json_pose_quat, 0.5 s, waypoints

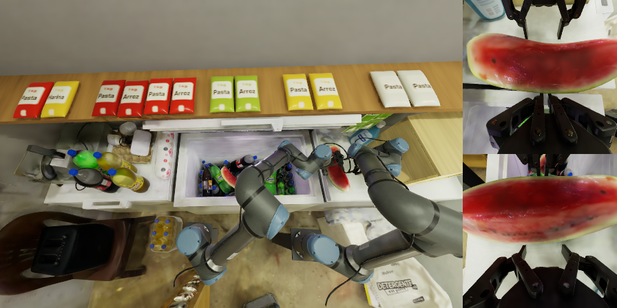R 461 -589 552, -3 27 -96, 99 13 0, 80. L 439 -438 556, 5 -42 -91, -99 -12 0, 10. Camera 64 91 1627, 38 4 -92, 6 -100 -2
{"right": {"position": [0.461, -0.589, 0.552], "rotation": [0.103, -0.654, -0.744, -0.091], "gripper": 0.080}, "left": {"position": [0.439, -0.438, 0.556], "rotation": [0.143, 0.732, -0.647, 0.160], "gripper": 0.010}}

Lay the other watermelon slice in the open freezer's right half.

{"right": {"position": [0.460, -0.593, 0.547], "rotation": [0.103, -0.654, -0.744, -0.090]}, "left": {"position": [0.440, -0.434, 0.552], "rotation": [0.143, 0.732, -0.647, 0.161], "gripper": 0.009}}
